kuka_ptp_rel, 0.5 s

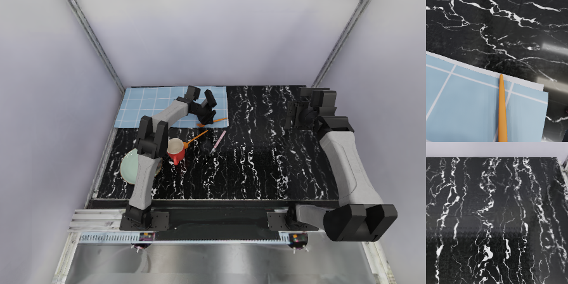R joints -1 72 72 -42 1 0, 337 -312 225, 74 -2 -67, -3 -100 1, 74. L joints -20 140 114 -29 35 40, 514 39 19, 25 -70 -67, -95 -32 -1, 40. Camera -116 9 853, 51 1 -86, 0 -100 -1

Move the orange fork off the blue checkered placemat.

L: PTP_REL {A1 0.10, A2 -0.33, A3 -1.20, A4 0.96, A5 0.12, A6 0.19}
L: GRIP(0.0)
